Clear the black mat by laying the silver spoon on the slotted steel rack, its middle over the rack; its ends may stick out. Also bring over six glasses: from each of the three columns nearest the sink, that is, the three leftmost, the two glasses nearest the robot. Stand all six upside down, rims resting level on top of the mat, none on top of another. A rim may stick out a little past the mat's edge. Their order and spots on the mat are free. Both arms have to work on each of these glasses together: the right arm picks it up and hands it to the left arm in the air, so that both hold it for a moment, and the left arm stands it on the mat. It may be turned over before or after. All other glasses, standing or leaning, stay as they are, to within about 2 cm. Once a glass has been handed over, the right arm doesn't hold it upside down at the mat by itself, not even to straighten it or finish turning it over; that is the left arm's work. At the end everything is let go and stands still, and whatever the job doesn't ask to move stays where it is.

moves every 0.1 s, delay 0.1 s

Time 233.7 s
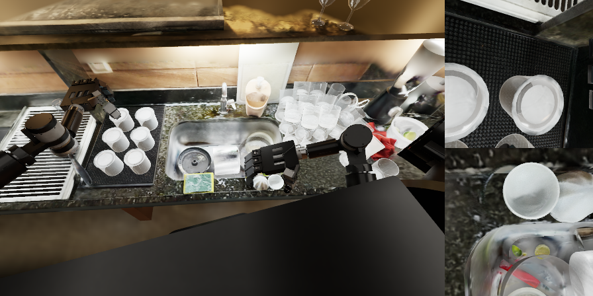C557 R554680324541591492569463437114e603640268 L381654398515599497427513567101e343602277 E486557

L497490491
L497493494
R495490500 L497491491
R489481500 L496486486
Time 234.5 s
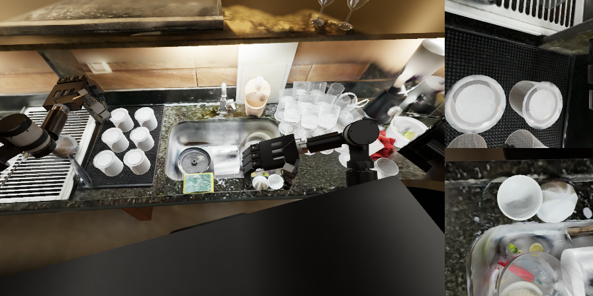C557 R551669324541591491569463437114e601640272 L378644388515599497427513567101e333595271 E486557

R500475501e505501513 L495484484
R500474501e505500515 L494484484
R501486501 L496492492
R500497501 L498498498
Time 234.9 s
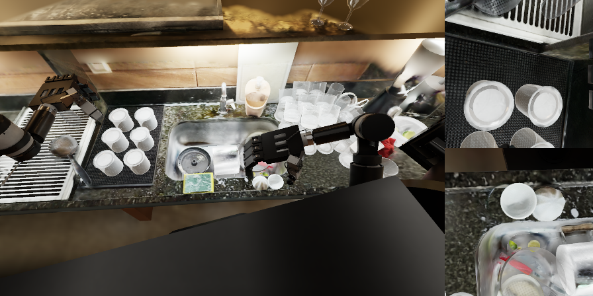C557 R550659324540591492569464437114e602641278 L375638381515599498427512567101e328591267 E486557

hold
hold
hold
R501506500
R501512500
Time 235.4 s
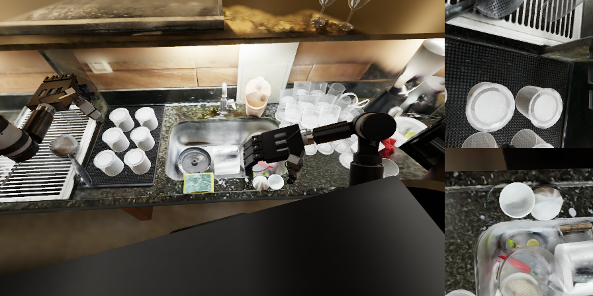C557 R551659324541591492569464437114e602641278 L375638381515599498427512567101e328590267 E486557

R500510499
R500509499
R501512500
R501510500
